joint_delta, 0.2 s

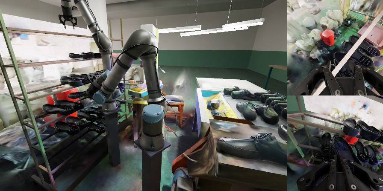R joints 35 -101 -132 20 82 -11, -198 284 184, -35 78 -52, 81 53 24, 13. L joints 60 -92 -24 -143 66 77, -161 678 700, 7 46 -89, 94 -32 -8, 66. Camera -449 -805 523, 57 75 -33, 79 -61 0

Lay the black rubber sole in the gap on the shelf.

R456345623575493537487 L500500500500500500501
